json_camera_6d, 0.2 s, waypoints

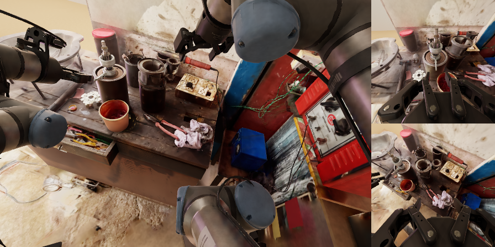R 29 -190 496, -27 20 94, 95 -12 30, 87. L -362 -166 593, 16 -14 98, 94 33 -11, 45. Camera 666, 14 -63 -76
{"right": {"position": [0.029, -0.190, 0.496], "rotation": [-0.174, -0.972, 0.155, 0.946, -0.121, 0.300], "gripper": 0.087}, "left": {"position": [-0.362, -0.166, 0.593], "rotation": [0.310, -0.932, -0.189, 0.937, 0.333, -0.107], "gripper": 0.045}}

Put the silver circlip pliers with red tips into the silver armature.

{"done": true}
